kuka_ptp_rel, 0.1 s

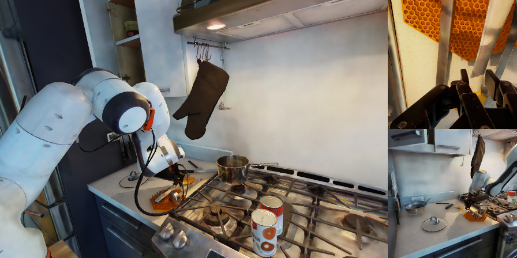R joints -39 43 44 -117 -77 158 53, 637 89 45, 36 5 -93, -15 99 -1, 27. Camera -9 -575 573, 75 61 -25, 61 -79 -9

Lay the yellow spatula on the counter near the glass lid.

GRIP(28.1)
